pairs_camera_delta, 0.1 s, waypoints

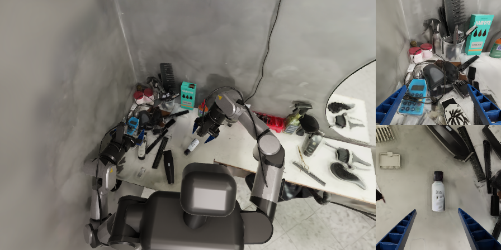R 62 60 1122, -41 64 65, -78 -62 11, 73. L -275 16 1114, 30 -64 71, 95 28 -15, 101. Camera 1081, 2 -52 -85

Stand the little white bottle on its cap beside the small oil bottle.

R: position x=-11 y=+14 z=+11 rotation rx=-1.6 ry=-0.8 rz=+1.1 grip=-1
